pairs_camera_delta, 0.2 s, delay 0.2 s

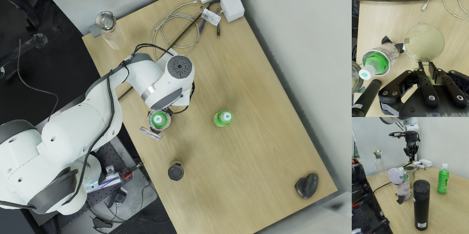R 13 -109 1146, 0 8 100, 71 -70 6, 19. Camera 1361, 0 -8 -100

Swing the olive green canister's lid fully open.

position x=-22 y=-19 z=-19 rotation rx=-13.1 ry=+12.8 rz=+0.0 grip=-19
